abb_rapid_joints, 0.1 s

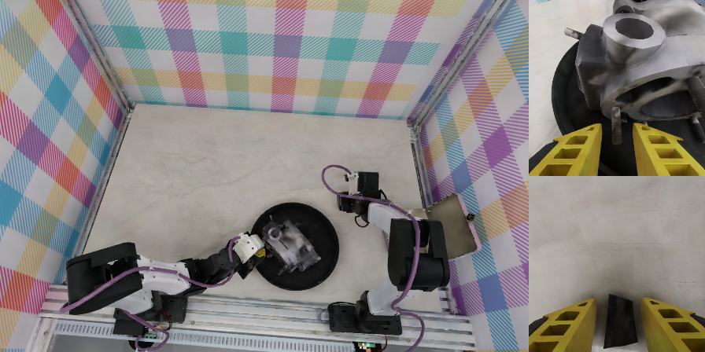R joints 1 98 44 -5 -3 -5, 377 -287 16, 51 6 -86, 13 -99 0, 36. L joints -67 84 15 40 -16 -9, 178 9 65, 58 -66 -48, -75 -66 0, 25. Camera -90 -10 1000, 48 1 -88, 5 -100 1
T_ROB_R: MoveAbsJ [1.4,97.9,44.3,-5.0,-3.4,-4.6], vmax, fine, tool0;
T_ROB_R: g_MoveTo 35.6;
T_ROB_L: MoveAbsJ [-66.7,83.7,15.0,39.6,-16.0,-8.6], vmax, fine, tool0;
T_ROB_L: g_MoveTo 24.6;

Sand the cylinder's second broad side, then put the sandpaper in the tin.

T_ROB_L: MoveAbsJ [-66.7,83.7,15.0,39.6,-16.0,-8.5], vmax, fine, tool0;
T_ROB_L: g_MoveTo 23.8;
